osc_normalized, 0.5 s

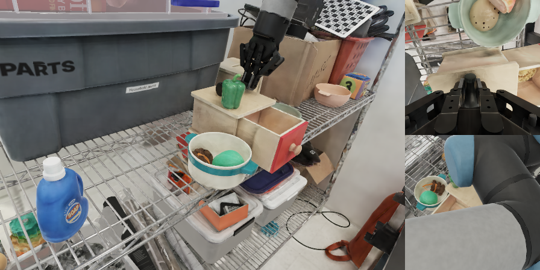R 750 -148 137, 2 27 -96, -99 11 1, 16. Camera 360 371 346, 62 -60 -51, -65 -75 9

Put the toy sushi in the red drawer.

[0.000, 0.000, 0.030, 0.000, 0.000, 0.000, 0.39]
